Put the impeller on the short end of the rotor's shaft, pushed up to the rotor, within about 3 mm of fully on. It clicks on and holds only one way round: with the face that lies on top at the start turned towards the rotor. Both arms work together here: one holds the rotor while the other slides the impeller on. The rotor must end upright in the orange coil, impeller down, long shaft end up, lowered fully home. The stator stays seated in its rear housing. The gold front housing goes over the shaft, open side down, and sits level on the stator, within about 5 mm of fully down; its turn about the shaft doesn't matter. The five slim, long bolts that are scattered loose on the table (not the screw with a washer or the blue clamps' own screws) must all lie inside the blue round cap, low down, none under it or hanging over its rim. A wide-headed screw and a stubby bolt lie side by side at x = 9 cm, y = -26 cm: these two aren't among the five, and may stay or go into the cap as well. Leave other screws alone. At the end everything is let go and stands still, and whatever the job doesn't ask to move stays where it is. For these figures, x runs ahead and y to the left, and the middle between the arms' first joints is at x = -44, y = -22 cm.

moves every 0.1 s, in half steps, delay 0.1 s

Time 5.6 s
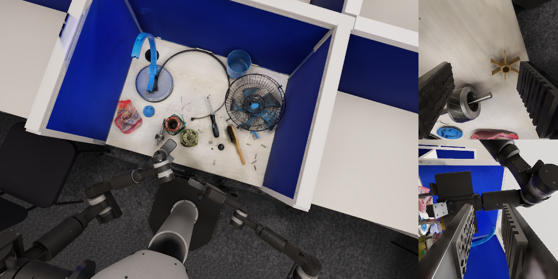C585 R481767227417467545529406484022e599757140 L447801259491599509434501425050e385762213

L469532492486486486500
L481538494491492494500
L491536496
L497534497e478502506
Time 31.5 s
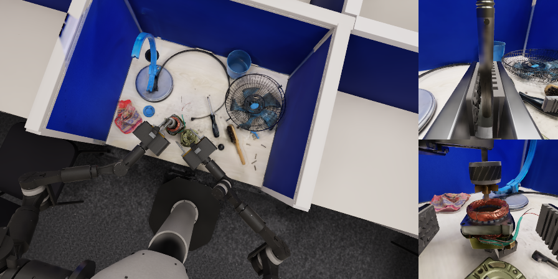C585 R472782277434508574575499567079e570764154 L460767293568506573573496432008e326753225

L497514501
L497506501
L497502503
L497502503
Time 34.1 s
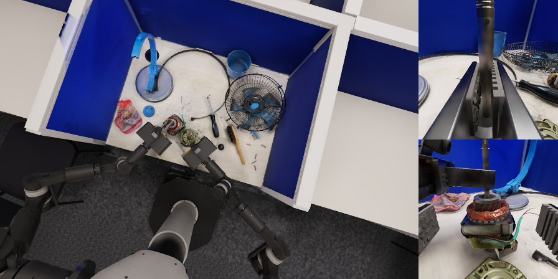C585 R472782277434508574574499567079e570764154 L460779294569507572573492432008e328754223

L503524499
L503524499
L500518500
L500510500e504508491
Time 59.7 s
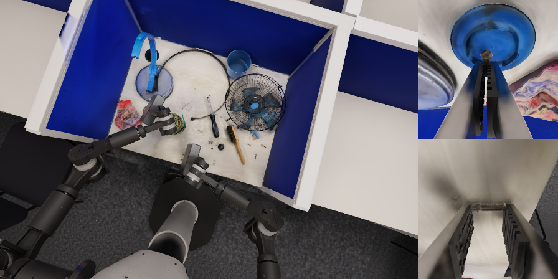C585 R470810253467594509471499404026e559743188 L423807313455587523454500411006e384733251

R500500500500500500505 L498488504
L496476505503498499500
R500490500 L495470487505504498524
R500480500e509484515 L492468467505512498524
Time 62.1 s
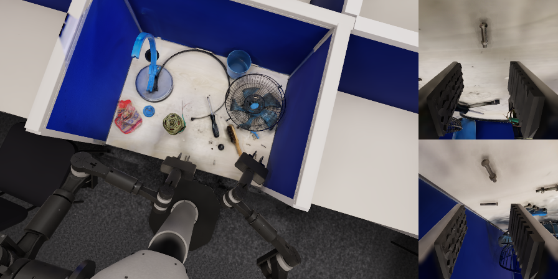C585 R562801255542574553421501562034e580763148 L472802254515587548405500530036e379742244

hold
hold
hold
R497510501500492500486 L498512499500500500486
R494518500500482500486 L496526500500500500486
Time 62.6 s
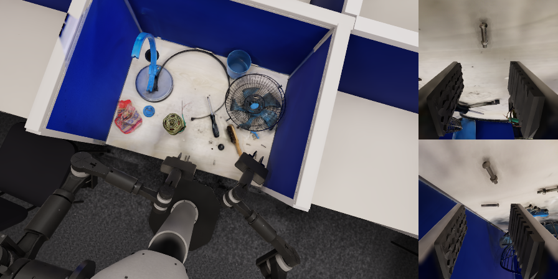C585 R561801255541574553421500561030e580764147 L472802254515587548405500530032e379743244

R498530499498480499495 L496534498502500501495
R502540501498480499500 L499540497
R504530500501490498500 L500530496
R508518497 L499518497
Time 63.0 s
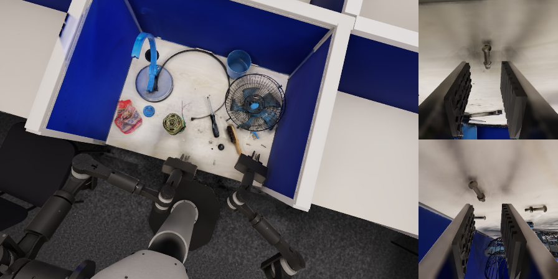C585 R560806256533574559413500550021e584763144 L473808253515586548405500531023e379744242

R501508498 L498510499
R500504500 L498504499
R500502500500500500479 L500502500500500500477
R500500500500500500479 L500502500500500500477
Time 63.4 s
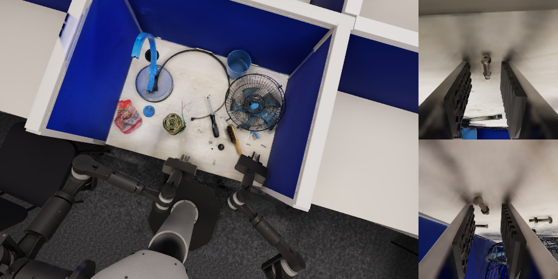C585 R560809256533574558413500549013e585763143 L473811253515587548405500531015e379745242

R500500500500500500495 L500502500500500500493
hold
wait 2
R502490501 L499488502
R503478503 L498476504
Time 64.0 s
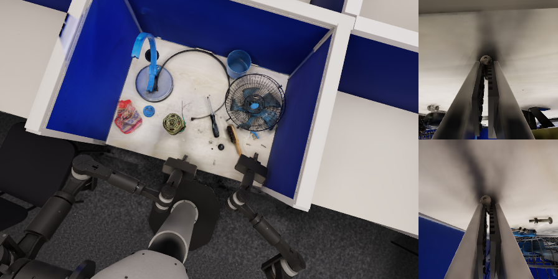C585 R560809256533574558413500549003e585763143 L473811253515586548405499531004e379745242

R483464504499496502498 L487466512502492496497
R463458500497492503498 L471460518506482491497
R430458497493484506498 L440464536512468486497
R405460494491476507498 L416468552516456483497
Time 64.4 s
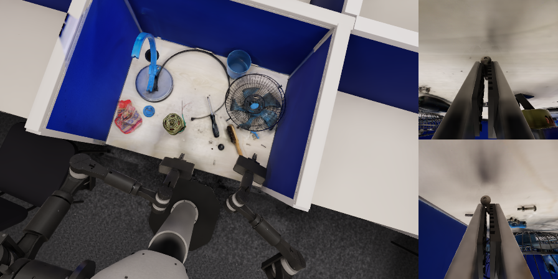C585 R556803254530576557411501545003e584763145 L468803257514584552402503521003e375745242

R385466496493472506498e450508523 L399478562514448482497
R374474496493470506498e439512523 L393482571515444478497
R368488496494470509498 L392486579510440480497e435524474
R371492499498470506498 L393492582503440482497e445520475
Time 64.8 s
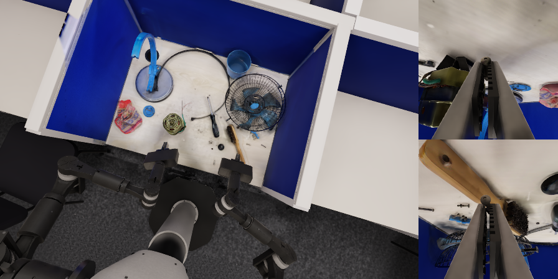C585 R532797254515581557404500526003e575764150 L448797271502576565404519482003e362749240

R373498498501470503498 L411496587496440483497
R373502500503470503498e441508508 L424500592489440485497
R374510501506470500498e438508503 L442506600479438494497
R372516502508472501498 L454514607471438503497
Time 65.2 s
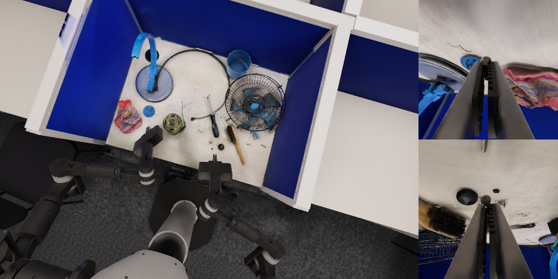C585 R505797254500580560400497503003e565765154 L428798290481580557425525439003e358750239

R378522502509472499498 L484520597471450508497
R382524504510472496498 L502526585471462512497
R404532497508478497498 L507524557478476511497
R428534497507484499498 L513518531488488508497
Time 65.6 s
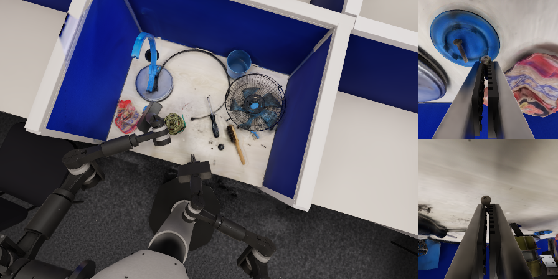C585 R479802254488576564402498482003e556765156 L422804309459587528451504413003e376741246

R458532496503492499498 L505518513495494507497
R484526498501498498498 L503514499
R497518501 L502508496
R504516500
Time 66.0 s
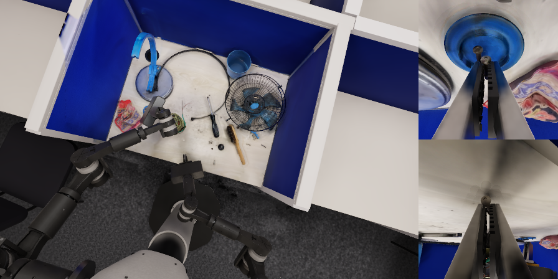C585 R472808254485574565403500477003e552765156 L423807311456587523454499411003e385737247

R504508500
hold
hold
hold
R500500500500500500514 L500500500500500500514
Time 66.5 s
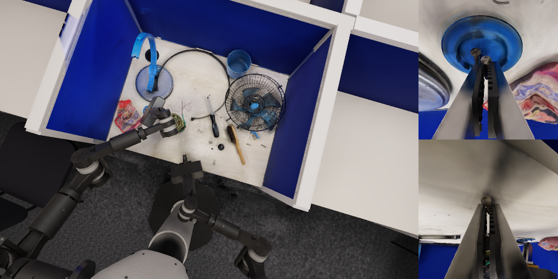C585 R471809254484574565403500477003e552765156 L423808311455587522454499411003e385737247

R500500500500500500511 L500500500500500500508
R500488500 L497488503
R501480503 L496478505501498498500
R514464503501504498500 L498474484502504490524
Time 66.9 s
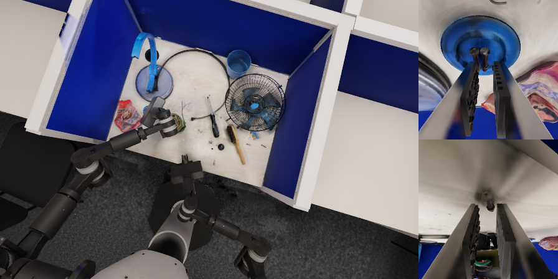C585 R472808254484574565403500477013e552765156 L424807311455587522454499411012e383738247

R528450501503510497500 L500470463502510486524
R549446492505520498528 L504476437503520477510
R570448483506528496528 L513478415506528470500
R589456484506532496513 L524488398507534473500
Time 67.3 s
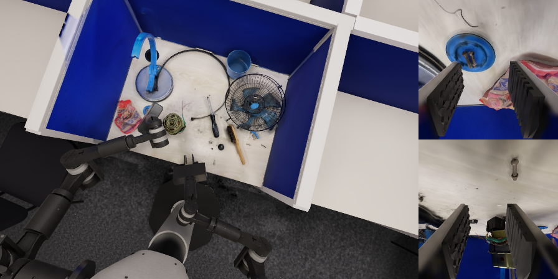C585 R478799254492573568401503485028e552765156 L426800303468591527446506416036e373742246

R602462488504534495500 L538498390507538477500
R610472495501534498500 L557502392507540488500
R613478505499532502500 L571504395508540497500
R617492515495530502500 L583508408509538506500
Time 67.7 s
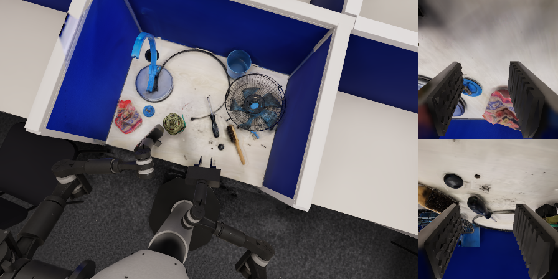C585 R502790251513571569401506513041e556767151 L436798280493592539426522436036e360752237

R619502525491528505500e519500495 L586508421509536515500
R616512534488522508500e522498500 L597508427504536521500
R612522539485518509500 L606510431503536525500
R607528546483514510500 L598508445504532523500
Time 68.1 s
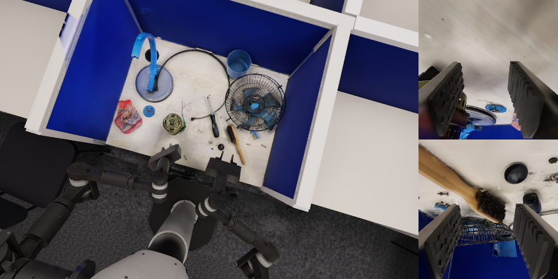C585 R526792256522577560405503531041e561766151 L454800263494589545409514460036e374752234

R604534551480512511500 L588506454502528522500
R592532550481510510500 L562504469502518516500
R579532545484508508500e515480538 L545500480501510507500
R554520533490504504500e507488526 L522500489
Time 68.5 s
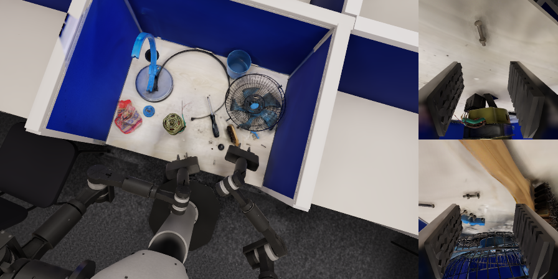C585 R546800266520587546408501538041e568763158 L470802254490587548403501477036e393748231

R534512518492502503500 L505498498
R516504509 L500500500
R505500504
hold
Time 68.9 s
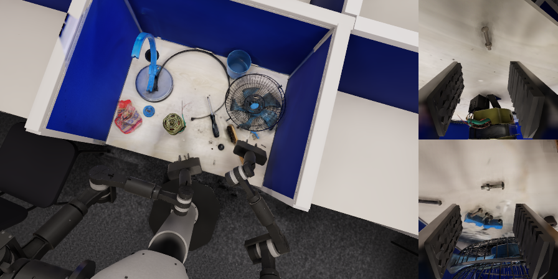C585 R553803269519589541408501540041e569761162 L471802254489587548403500478036e395748231

hold
hold
R496510500 L496514500500500500486
R489524500497496501500 L493526501500500500486
R489532500497494503500 L492534503501500503495
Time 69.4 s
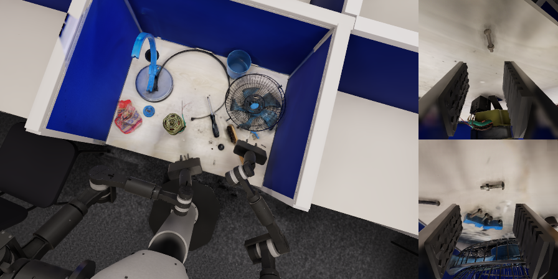C585 R553804270518589541408501539041e569761162 L472803254490587548402501478025e395748231

R493536501 L496538505
R499526502 L497528503
R503516499 L498518499
R500508500 L500510500
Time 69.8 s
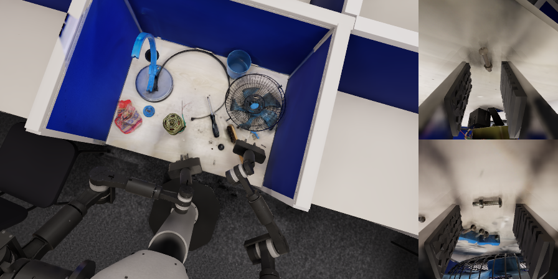C585 R552809271517590541407500538041e569761162 L471810254489587548402500479023e394749230

R501504498 L500504500e498494510
R501502498500500500460 L500502500500500500477e499492513
R500500500500500500460 L499500502500500500477
R500500500500500500475 L499500502501500498493
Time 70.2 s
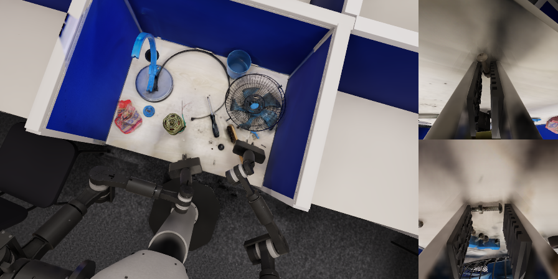C585 R552810271516590541407500538023e569761161 L471811255489587549402500479006e394748231

R500500500500500500480
R500500500500500500480
R500500500500500500480
hold
R504490502 L499488502
R506478502 L499476502
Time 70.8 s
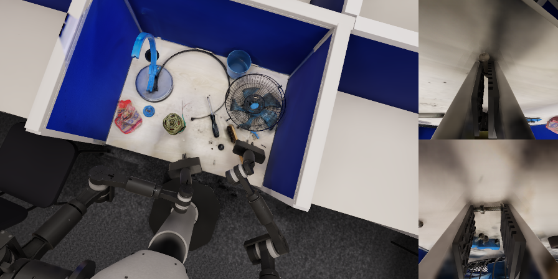C585 R552810270517590541407500538021e569761161 L471811255490587549402500479004e394748231

R489466500500490500490 L487466512503496497497
R472460495498482499490 L473460519505490493497
R444456488497466501490 L438466531506482490497
R421454483497450503490 L412472542508478486497
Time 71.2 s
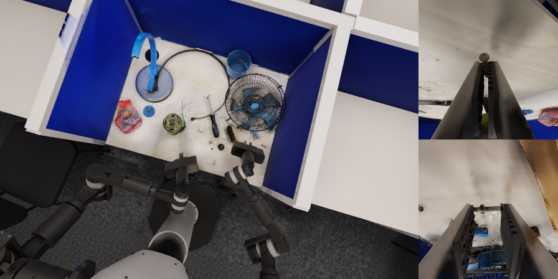C585 R547804269512591541404500527021e569760162 L466804257490586550404504474004e389748233

R402460480497438503490 L393482556508472486497
R390468479498432504490 L386484563508468486497
R384476477498432504490e488494514 L389488571506466485497
R381484475500432504490e481492520 L394490575503464486497
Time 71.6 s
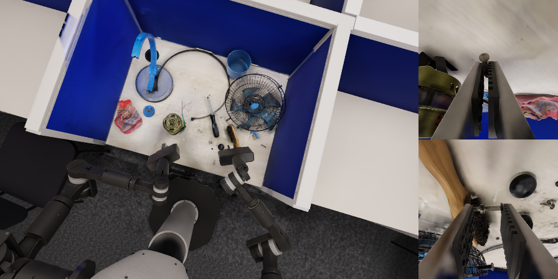C585 R526797264490592538402498479021e570759165 L445799269488584553413517454004e370750237

R378496476500434504490 L399494588499460491497
R384506477501434503490 L408496599496458494497
R384514477504436502490 L438504604490458503497
R386522477504438502490 L463512606484458508497
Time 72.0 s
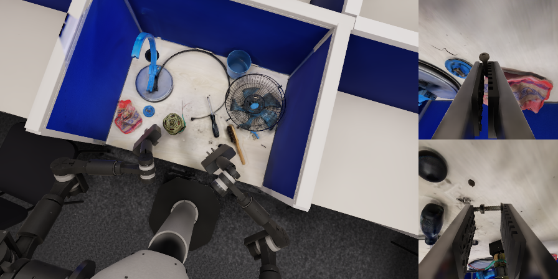C585 R500797258470591528426496433021e567757170 L425799288477586546431519430004e360749240

R390528479504442502490 L493516597482462512497
R395532483506446500490 L510522586482468517497
R417536486505458498490 L515522558488480514498
R438534488503470499490 L518520531494490509498
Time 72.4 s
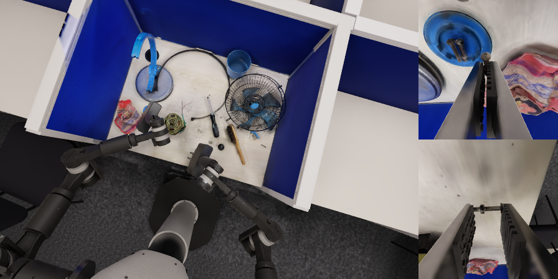C585 R477804254460590516461498408021e560753176 L422804307459587526452503413002e375740247

R468530493501484498490e493486517 L508520512498496504498
R494526500e508490512 L503514499
R506520502 L500508496
R504512500
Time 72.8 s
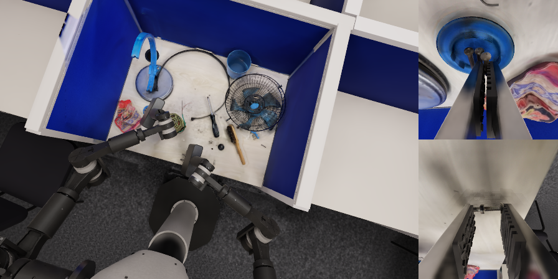C585 R470809253459590512471500404021e556751179 L423807310456587523454500411002e383737248

R500504500
hold
hold
hold
